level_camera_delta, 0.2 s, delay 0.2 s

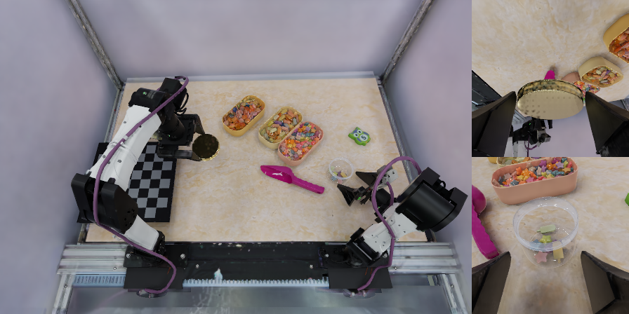R 357 904 411, -57 7 82, 82 9 56, 85. L -144 740 459, 14 98 12, 11 -14 98, 83. Camera 953, -3 87 49, 100 4 0

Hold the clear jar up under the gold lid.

R500514509506495493501 L501500500500501500489
